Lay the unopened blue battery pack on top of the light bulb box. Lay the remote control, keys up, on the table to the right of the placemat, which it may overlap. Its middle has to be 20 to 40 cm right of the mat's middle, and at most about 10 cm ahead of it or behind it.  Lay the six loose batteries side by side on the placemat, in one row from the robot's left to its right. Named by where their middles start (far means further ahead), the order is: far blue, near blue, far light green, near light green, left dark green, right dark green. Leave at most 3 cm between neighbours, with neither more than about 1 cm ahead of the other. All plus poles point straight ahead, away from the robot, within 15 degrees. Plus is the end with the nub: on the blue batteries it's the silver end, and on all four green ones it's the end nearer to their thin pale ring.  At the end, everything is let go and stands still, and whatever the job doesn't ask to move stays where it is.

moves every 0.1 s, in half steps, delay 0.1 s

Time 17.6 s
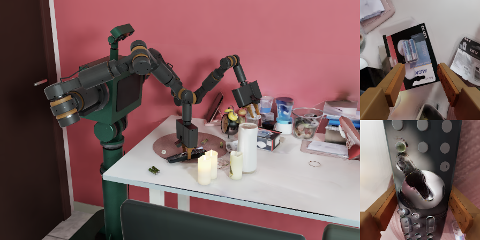C520 R508698678500600500458500591042e460571647 L592664720537589474424513436033e516655763

R500464500
R487444481503512490490
R472430463506526481490e432414469
R482456474504516488490e458448477
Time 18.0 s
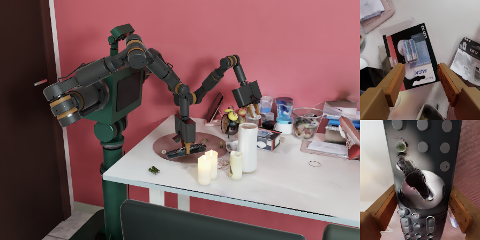C520 R505687673508600502468500595042e455565645 L592664720537589474424513436033e516655763

R495488493
hold
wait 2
R499502496499494503490e504502492
R492504484498478505490e512508468
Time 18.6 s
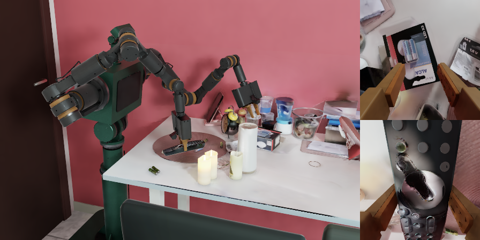C520 R504686672507600502463501593042e453562639 L592664720537589474424513436033e516655763

R489508468498460507490e520514436
R488510455499448509490e524524413
R492510448498442507490e524532400
R499510443498442505490e520538400
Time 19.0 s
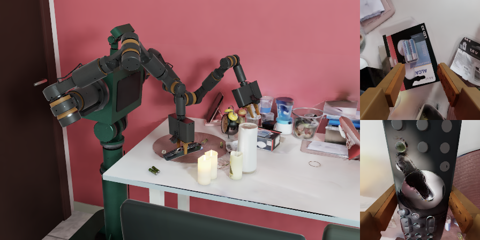C520 R503688663502600501432500574042e456566626 L592664720537589474424513436033e516655763

R503510444499450503490e514540408
R504510452498462501490e506532428
R502506470500478500490e504522456
R500502489501492502490e500508483
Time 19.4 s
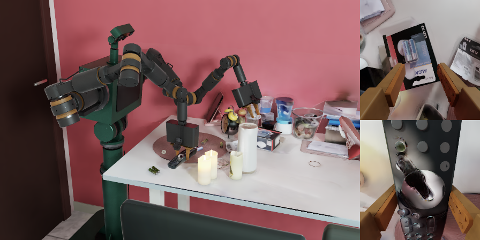C520 R503690653500600500414500550042e458572611 L592664720537589474424513436033e516655763

hold
hold
hold
hold
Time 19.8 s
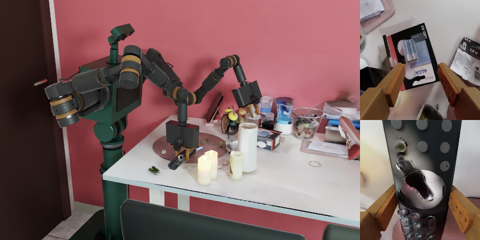C520 R503690653500600500413500549042e459573610 L592664720537589474424513436033e516655763

R500508500
R501518502
R500520500
R500520500
R500520500
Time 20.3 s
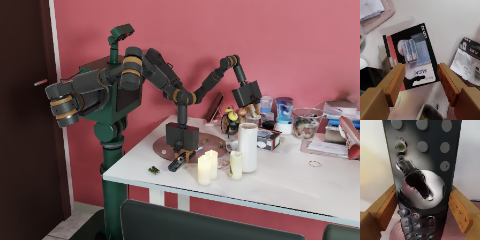C520 R503693653499600500413499549042e460574610 L592664720537589474424513436033e516655763

R497520499
R499518498
R500514500
R500510500
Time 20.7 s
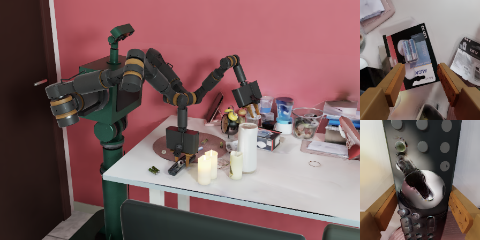C520 R503697653499600500413499549042e461576611 L592664720537589474424513436033e516655763

R500506500
R500502500500502500517
R500500500499502498517
R500500500500500500510
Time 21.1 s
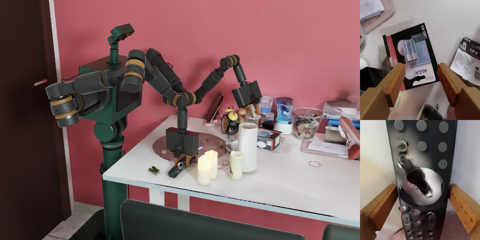C520 R503698653500600500413500550058e462577611 L592664720537589474424513436033e516655763

hold
hold
hold
R500482500
R500464500
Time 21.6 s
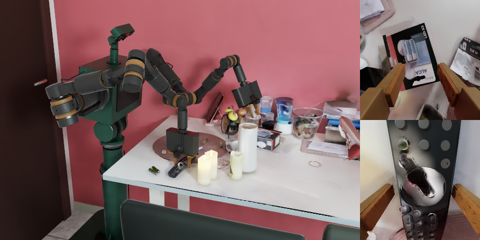C520 R503696653499600500413499550058e459573611 L592664720537589474424513436033e516655763

R478446493501516497508
R456432484501532497508
R473458488500518500500
R497490497
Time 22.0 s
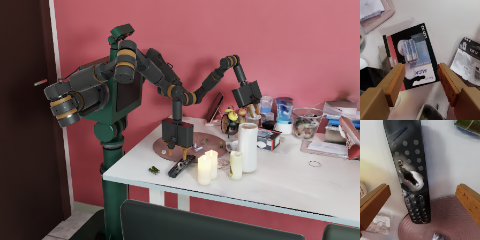C520 R497685651500600500421500561066e454567610 L592664720537589474424513436033e516655763

hold
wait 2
R468510494496506506500e498492513
R400532474483520519500e491476541
R355540450473532525500e487468560
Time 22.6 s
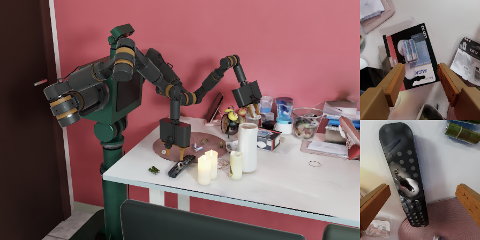C520 R487689649493600496426498567066e453565612 L592664720537589474424513436033e516655763

R383526450477526519500e487474547
R452508477490510508500e492488520
R494500496
hold
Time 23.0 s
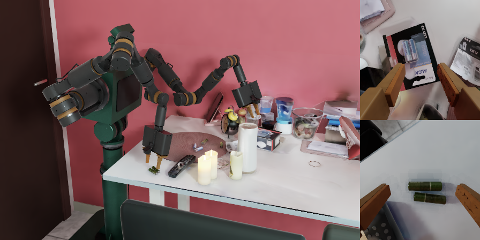C520 R472692643483598486435499576066e452562619 L592664720537589474424513436033e516655763

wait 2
R499508504
R501518510
R501522508
R500522506
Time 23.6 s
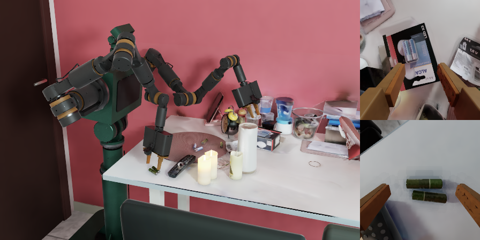C520 R472695644484598486434500576066e453563621 L592664720537589474424513436033e516655763

R499522504500498500500
R501522502
R500516500
R500512500
